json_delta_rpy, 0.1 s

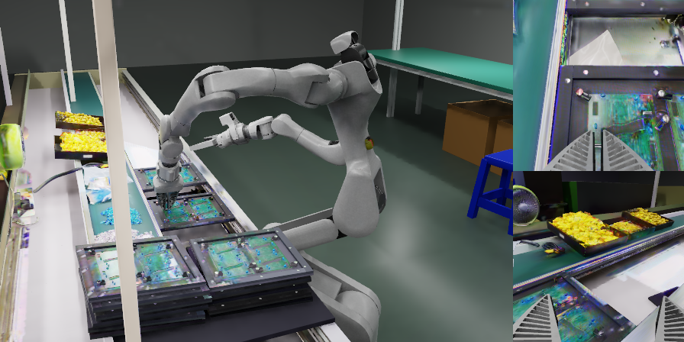R 512 -250 108, 94 -4 -33, -4 -100 2, 118. L 431 183 6, 31 -36 -88, -76 -65 0, 7. Base. Camera -532 1759 806, 34 -88 -34, -93 -36 0

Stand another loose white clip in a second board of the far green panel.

{"left": {"grip": 0.16}}
